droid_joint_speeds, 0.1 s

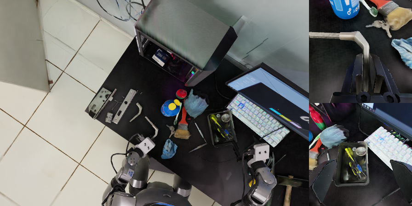R joints -16 -55 -34 -18 31 73 46, 292 -281 175, 72 31 -62, 35 -93 -6, 82. L joints 8 23 -10 -49 0 61 -20, 214 79 35, 63 -45 -63, -58 -81 0, 9. Camera 312 91 1022, 6 1 -100, 20 -98 0

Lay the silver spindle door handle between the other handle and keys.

[0.00, 0.00, 0.00, 0.00, 0.00, 0.00, 0.00, 0.00, 0.08, -0.01, -0.10, 0.06, 0.07, -0.04, 0.09, 1.00]
